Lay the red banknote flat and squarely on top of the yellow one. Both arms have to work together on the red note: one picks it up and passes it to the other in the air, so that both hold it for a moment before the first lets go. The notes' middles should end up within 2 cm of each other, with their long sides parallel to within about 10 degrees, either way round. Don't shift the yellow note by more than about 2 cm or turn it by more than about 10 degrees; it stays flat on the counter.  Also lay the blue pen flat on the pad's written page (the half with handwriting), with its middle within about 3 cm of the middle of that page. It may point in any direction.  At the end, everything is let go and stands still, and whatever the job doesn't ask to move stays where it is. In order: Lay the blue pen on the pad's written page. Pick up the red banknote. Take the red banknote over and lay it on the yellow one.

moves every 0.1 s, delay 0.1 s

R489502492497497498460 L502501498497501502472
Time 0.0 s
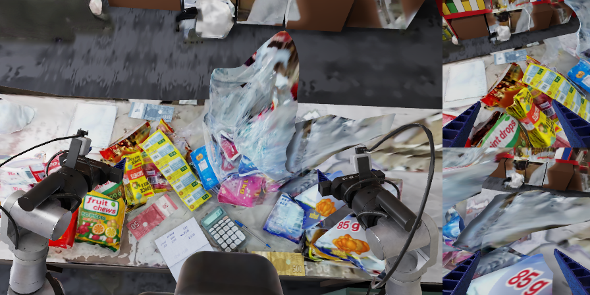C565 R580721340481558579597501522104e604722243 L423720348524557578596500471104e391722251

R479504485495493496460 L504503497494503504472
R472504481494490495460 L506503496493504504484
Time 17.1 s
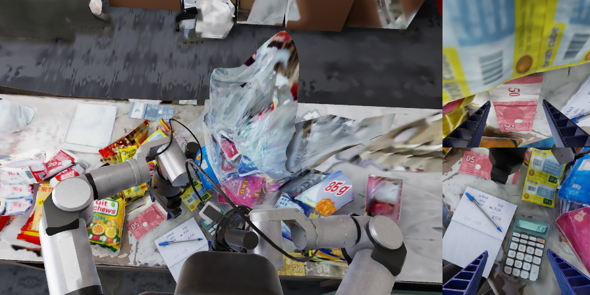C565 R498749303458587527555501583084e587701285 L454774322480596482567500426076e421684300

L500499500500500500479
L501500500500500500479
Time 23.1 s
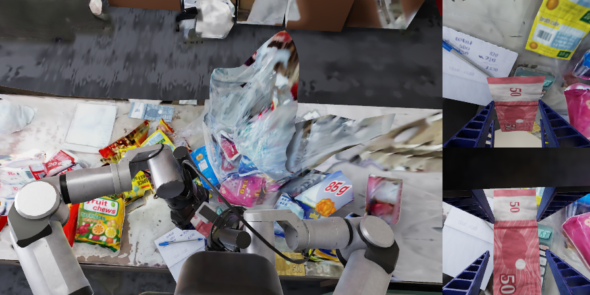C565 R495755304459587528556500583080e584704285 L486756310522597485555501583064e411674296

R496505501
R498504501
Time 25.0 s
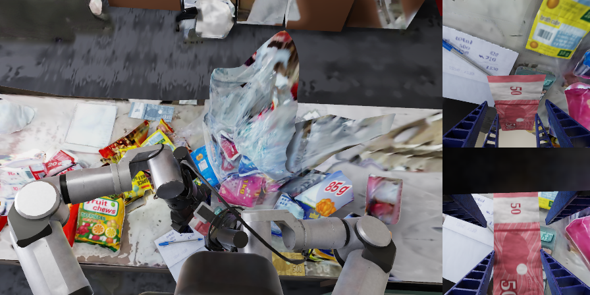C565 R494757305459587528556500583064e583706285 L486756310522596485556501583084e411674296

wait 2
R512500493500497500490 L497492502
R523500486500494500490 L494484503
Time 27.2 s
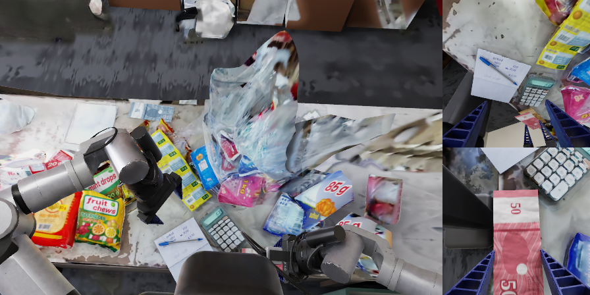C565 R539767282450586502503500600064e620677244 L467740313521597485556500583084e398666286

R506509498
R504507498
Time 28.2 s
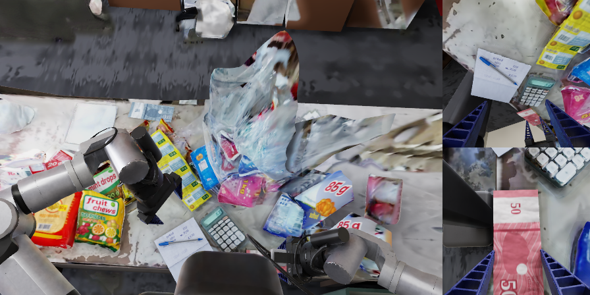C565 R543773282450587502503500600064e620678243 L467741313521597485556501583084e398666286

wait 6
R502501500
R504501500
R506502501
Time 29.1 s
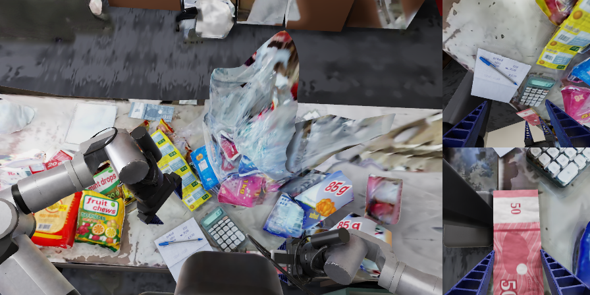C565 R543773281450586501503500600064e620678243 L467741313521597485556501583084e398666286

R506502501
R506502501
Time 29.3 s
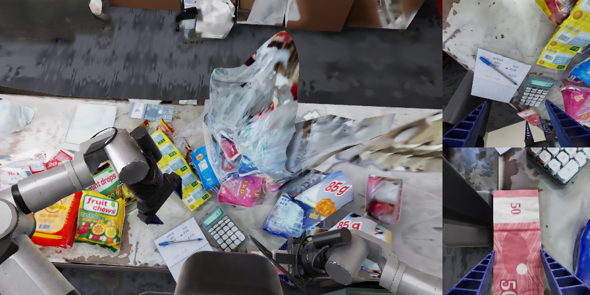C565 R544773281450586501503500600064e620677242 L467741313521597485556501583084e398666286

R505502501
R503503501
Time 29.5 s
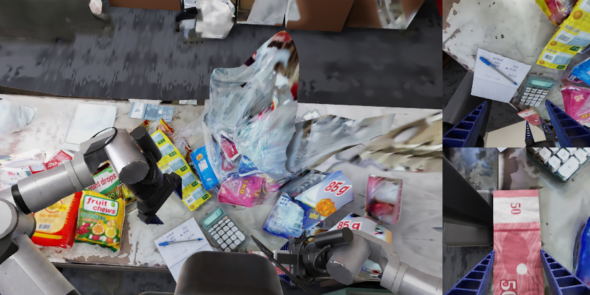C565 R545773281450586501503500600064e620677242 L467741313521597485556501583084e398666286

R502504501
R501504501
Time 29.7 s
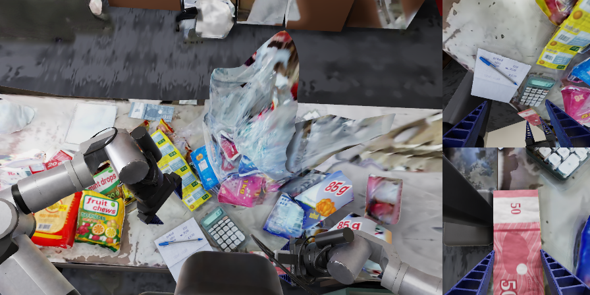C565 R545774281450587501503500600064e620677242 L467741313521597485556501583084e398666286

R500500500
R500500500
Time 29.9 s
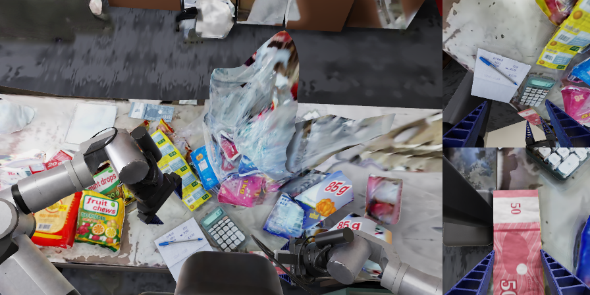C565 R545774281450586502503500600064e620677242 L467741313521597485556501583084e398666286

hold
hold
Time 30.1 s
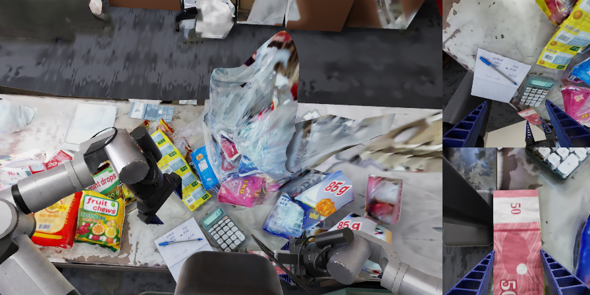C565 R545774281450586502504500600064e620677242 L467741313521597485556501583084e398666286

R500499500
R500497500
R500497500500500500514
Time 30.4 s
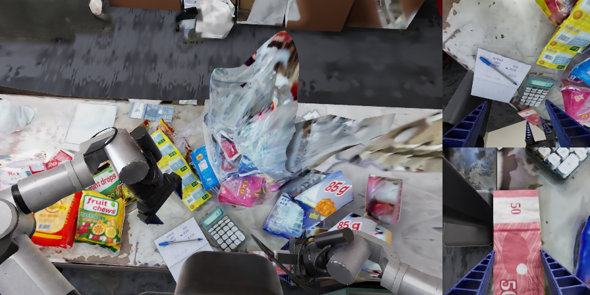C565 R545774281450587501504500600064e620677242 L467741313521597485556501583084e398666286

R500498502501500500514
R500499502501500500510
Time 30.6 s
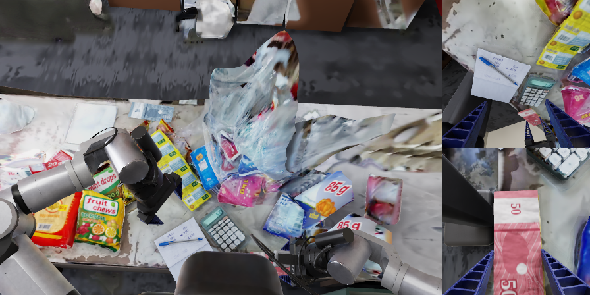C565 R545773281450587501504501600071e620676242 L467741313521597485556501583084e398666286

hold
hold
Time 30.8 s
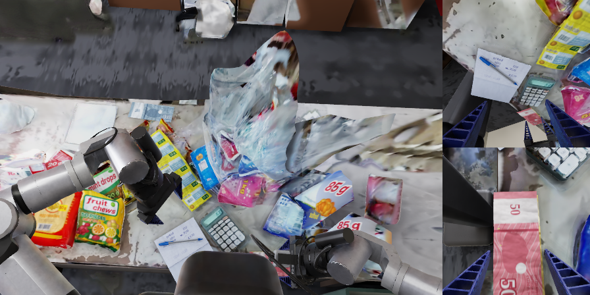C565 R545773281450587502504500600077e620676242 L467740313521597485556501583084e398666286

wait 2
R498486501
R496472501
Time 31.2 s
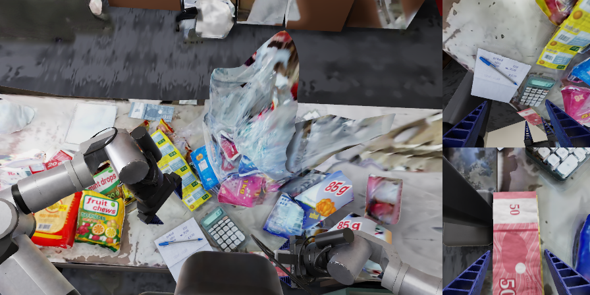C565 R545772281450587502504500600077e620675242 L467740313521597485556501583084e398666286

R486459502
R478452501
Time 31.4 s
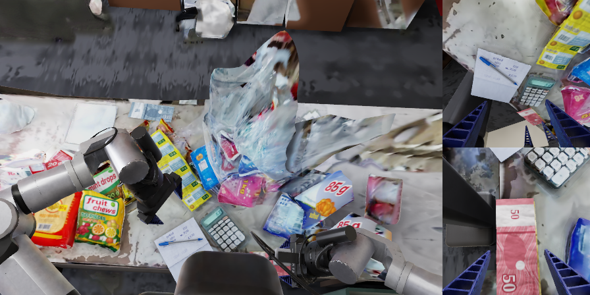C565 R544765281450587502505501600077e620671242 L467740313521597485556501583084e398666286

R484469501
R495490501
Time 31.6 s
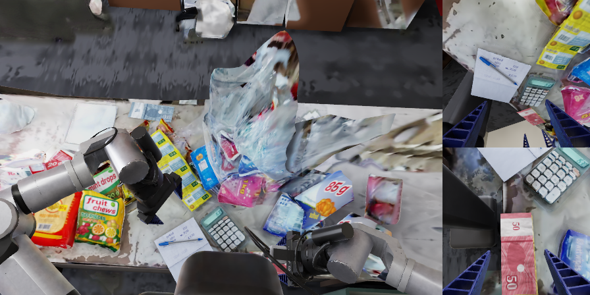C565 R539757281450586502505501600077e619668242 L467740313521597485556501583084e398666286

hold
hold
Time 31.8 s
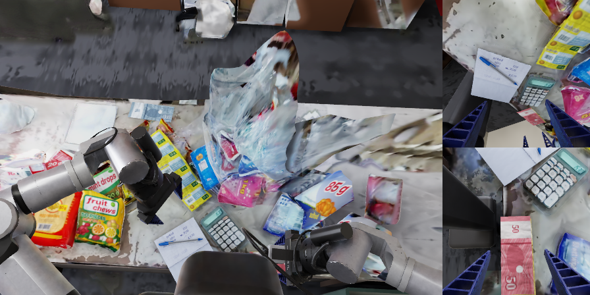C565 R539756281450586502504500600077e619667242 L467740313521597485556501583084e398666286

hold
hold
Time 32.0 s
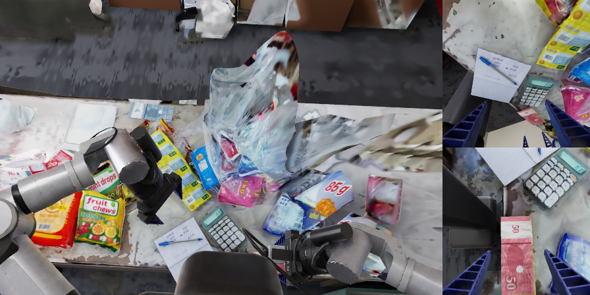C565 R539756281450586502504500600077e619667242 L467740313521597485556501583084e398666286

hold
hold
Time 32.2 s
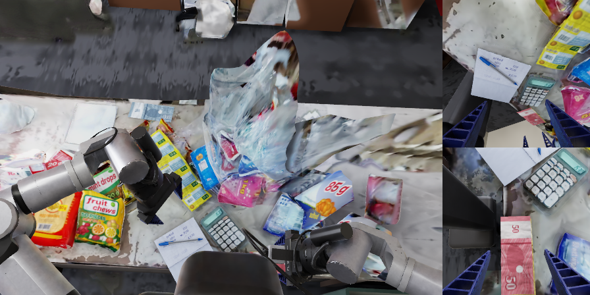C565 R539755281450587502504500600077e619667242 L467740313521597485556501583084e398666286

hold
hold
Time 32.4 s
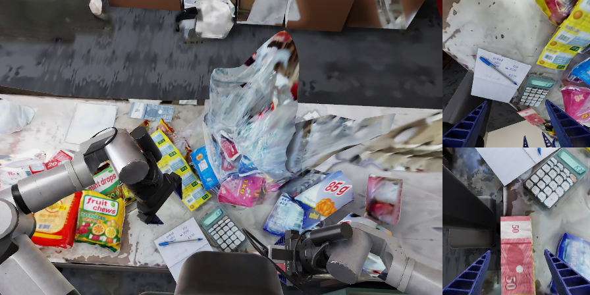C565 R539755281450587502504500600077e619667242 L467740313521597485556501583084e398666286

hold
hold
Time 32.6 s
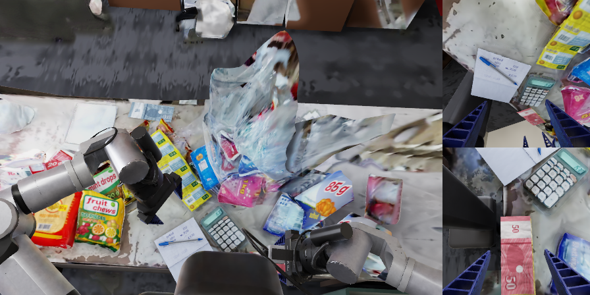C565 R539755281450587502504500600077e619667242 L467740313521596485556501583084e398666286

hold
hold
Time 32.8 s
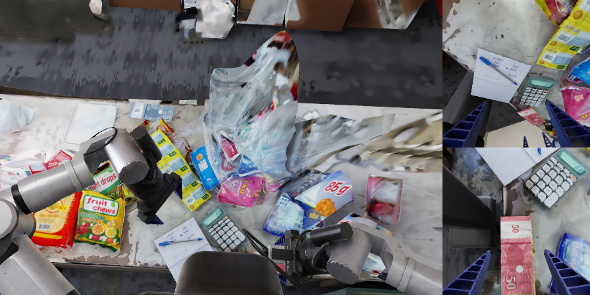C565 R539755281450587502504500600077e619667242 L467740313521596485556501583084e398666286

hold
hold
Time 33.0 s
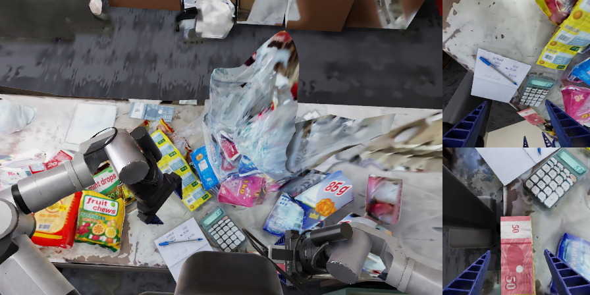C565 R539755281450587502504500600077e619667242 L467740313521596485556501583084e398666286

done
